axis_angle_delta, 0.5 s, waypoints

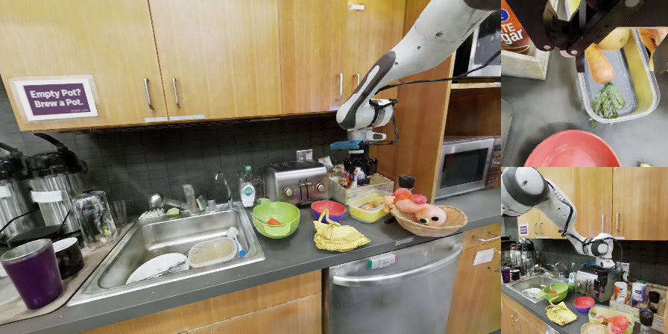R 548 -162 158, -9 7 -99, -99 11 10, 69. Camera 80 537 409, 90 -38 -21, -40 -91 -8

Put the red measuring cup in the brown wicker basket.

position: 3.8 22.0 0.1; rotation: 0.15 0.37 -0.92 16.6; gripper: 6.9
